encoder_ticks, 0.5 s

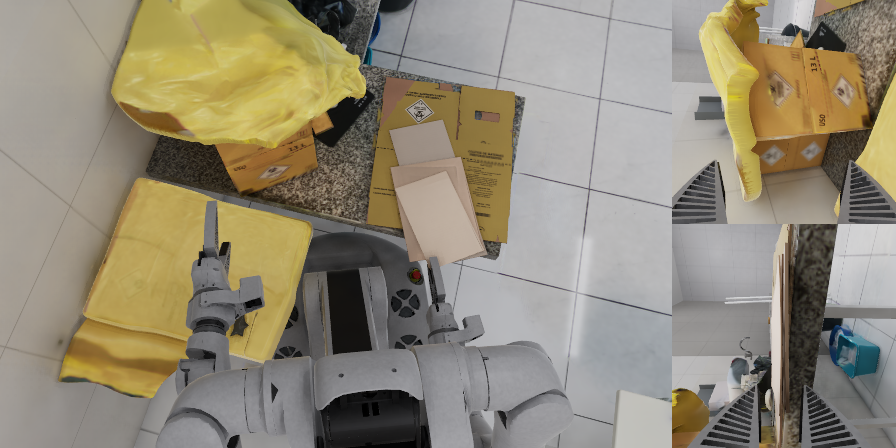R joints -117 -1 1 -60 90 -1 58, 335 -235 16, 100 1 -8, -8 0 -100, 40. L joints 153 -18 -13 -164 82 -21 -25, 367 255 359, 94 0 -35, -35 -2 -94, 119. Camera -46 30 1442, 34 -1 -94, -9 -100 -2
717,2037,2056,1365,3067,2034,2705,40,3784,1843,1900,187,2978,1809,1758,119

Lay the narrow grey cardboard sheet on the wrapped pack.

739,2034,2057,1375,3069,2031,2693,30,3784,1843,1900,187,2978,1809,1758,119
